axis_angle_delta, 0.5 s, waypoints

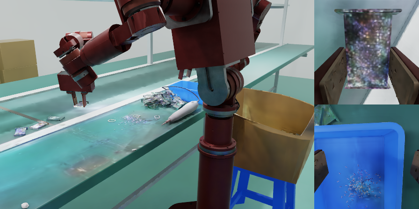R 322 -407 106, 21 2 -98, -1 -100 -3, 74. L 535 136 53, 8 -15 -98, -91 -42 -1, 34. Camera -444 939 440, 55 -78 -31, -82 -58 0

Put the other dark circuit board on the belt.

right position: 0.0 0.0 0.0; rotation: 0.61 -0.78 0.14 0.1; gripper: 7.4
left position: 2.9 1.5 -3.5; rotation: -0.01 -0.02 1.00 3.0; gripper: 2.7
